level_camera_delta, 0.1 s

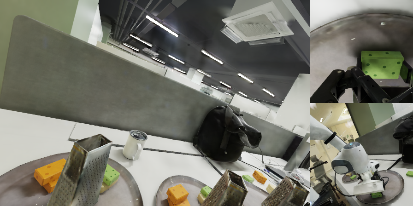R 761 329 390, -23 97 7, -41 -2 -91, 61. Camera 346, 6 16 99, 93 -36 0

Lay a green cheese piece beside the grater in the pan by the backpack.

R501502499501501498459
